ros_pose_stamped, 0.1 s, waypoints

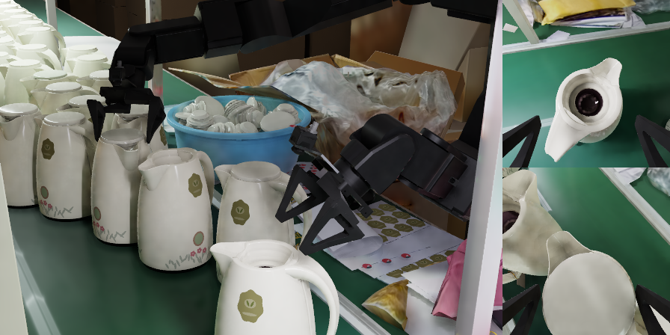R 638 -285 210, 36 54 -77, 83 -56 0, 99. L 580 290 240, 73 -15 -66, -20 -98 1, 98. Camera 1036 1059 664, -42 -83 -35, -89 45 0
right_pose: {position: {x: 0.6379, y: -0.2847, z: 0.2101}, orientation: {x: -0.829, y: -0.443, z: -0.302, w: 0.162}}
right_gripper: {position: 0.0990}
left_pose: {position: {x: 0.5805, y: 0.2898, z: 0.2402}, orientation: {x: 0.907, y: -0.089, z: 0.408, w: 0.043}}
left_gripper: {position: 0.0985}

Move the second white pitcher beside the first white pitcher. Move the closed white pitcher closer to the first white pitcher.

right_pose: {position: {x: 0.6379, y: -0.2847, z: 0.2102}, orientation: {x: -0.831, y: -0.437, z: -0.304, w: 0.159}}
right_gripper: {position: 0.0999}
left_pose: {position: {x: 0.5861, y: 0.2870, z: 0.2345}, orientation: {x: 0.907, y: -0.096, z: 0.407, w: 0.041}}
left_gripper: {position: 0.1000}
